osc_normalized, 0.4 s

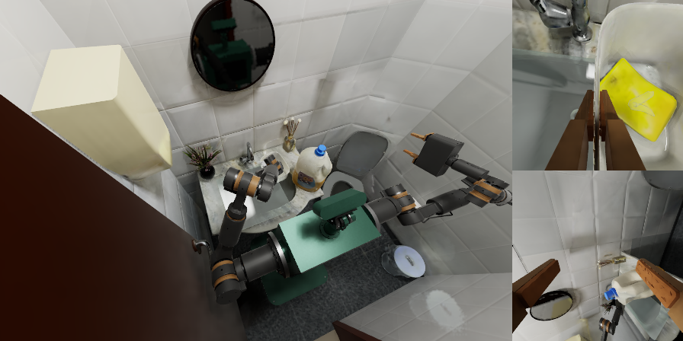R 184 -501 447, 93 0 -38, -38 5 -92, 72. L 476 39 98, 58 -3 -81, 10 -99 11, 3. Camera -57 300 1071, 48 -19 -86, -36 -93 0

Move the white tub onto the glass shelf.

[0.000, 0.000, 0.000, 0.000, 0.000, 0.000, -1.00, -0.158, 0.078, -0.002, 0.000, 0.008, -0.155, 1.00]
